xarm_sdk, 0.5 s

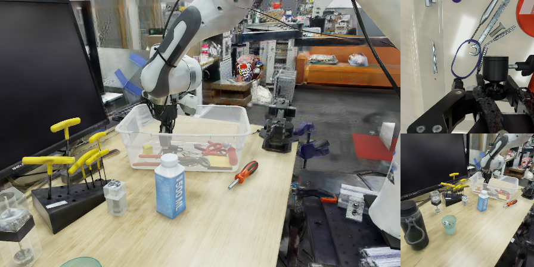R 613 -270 22, 0 0 -100, -17 99 0, 30. Camera 321 554 447, 19 -90 -39, -98 -21 0
arm.set_servo_cartesian([612.6, -270.3, 21.9, -179.7, 0.0, -170.2])
arm.set_gripper_position(286)

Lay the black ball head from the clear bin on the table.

arm.set_servo_cartesian([613.0, -274.8, 70.8, -179.8, -0.1, -170.0])
arm.set_gripper_position(7)
